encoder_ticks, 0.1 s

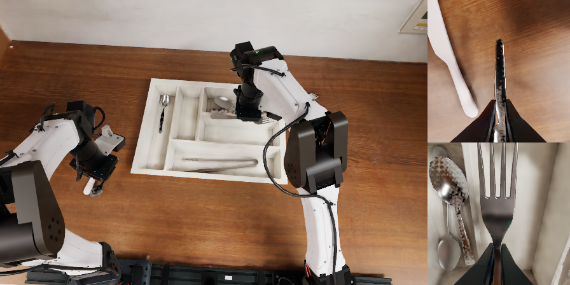R joints 22 135 122 -74 0 113, 440 -72 76, 3 2 -100, -100 2 -3, 8. L joints 13 91 55 -55 0 32, 243 308 51, -7 -2 -100, -32 -95 4, 11. Camera -6 7 794, 45 1 -90, 6 -100 2
2304,3587,3440,1208,2053,3332,8,2193,3088,2676,1418,2045,2415,11

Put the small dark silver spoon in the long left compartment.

2310,3613,3406,1229,2055,3339,0,2190,3061,2714,1395,2044,2411,0
